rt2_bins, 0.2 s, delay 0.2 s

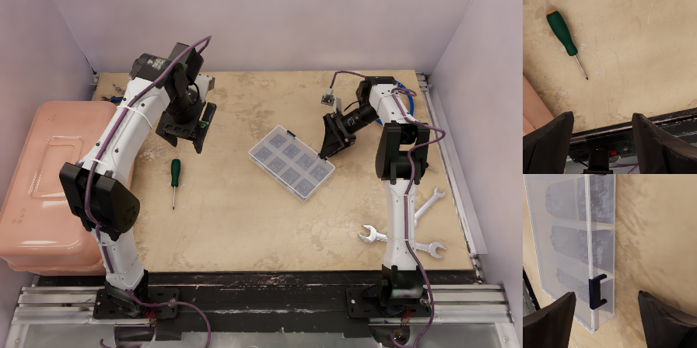R 424 -191 36, -19 76 -62, 51 -46 -72, 60. L 333 179 222, 20 -5 -98, -28 -96 -1, 56. Camera -164 8 965, 48 -1 -87, -1 -100 0

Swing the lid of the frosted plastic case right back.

0 128 128 128 128 129 128 71 128 128 128 128 128 128 87
